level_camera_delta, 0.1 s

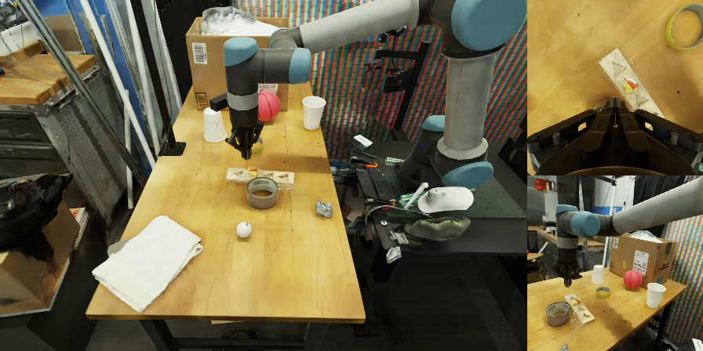R -50 502 663, 1 100 0, 67 -1 74, 1. Camera 627, 0 66 75, 100 0 0

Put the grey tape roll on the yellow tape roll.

R502506486500500500533
